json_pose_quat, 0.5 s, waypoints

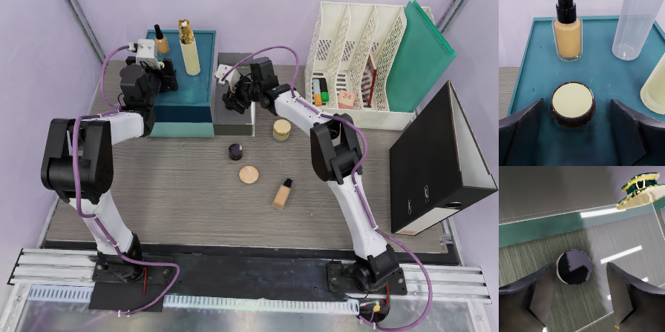R 555 85 62, 42 77 -48, 90 -27 35, 57. L 550 291 177, 100 -3 -8, -3 -100 0, 70. Camera -128 7 834, 48 1 -88, 4 -100 1
{"right": {"position": [0.555, 0.085, 0.062], "rotation": [0.169, -0.634, -0.580, -0.482], "gripper": 0.057}, "left": {"position": [0.550, 0.291, 0.177], "rotation": [0.010, 0.735, -0.009, 0.678], "gripper": 0.070}}

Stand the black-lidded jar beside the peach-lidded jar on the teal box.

{"right": {"position": [0.527, 0.044, 0.142], "rotation": [0.170, -0.782, -0.458, -0.386], "gripper": 0.059}, "left": {"position": [0.528, 0.290, 0.187], "rotation": [0.011, 0.734, -0.011, 0.679]}}
